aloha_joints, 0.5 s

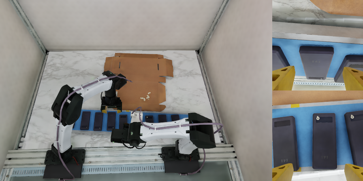R joints 84 88 57 -58 32 89, 122 -60 96, 53 -5 -84, -12 -99 -1, 63. L joints -40 118 91 -77 11 -39, 227 66 66, -31 1 -95, -1 -100 -1, 59. Camera -157 -26 977, 50 -5 -87, -3 -100 4
[-0.691, 2.054, 1.580, -1.348, 0.188, -0.679, 0.63, 1.466, 1.543, 0.999, -1.009, 0.566, 1.545, 0.68]

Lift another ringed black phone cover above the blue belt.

[-0.562, 1.865, 1.609, -1.295, 0.153, -1.023, 0.16, 1.466, 1.546, 0.967, -1.006, 0.605, 1.559, 0.68]
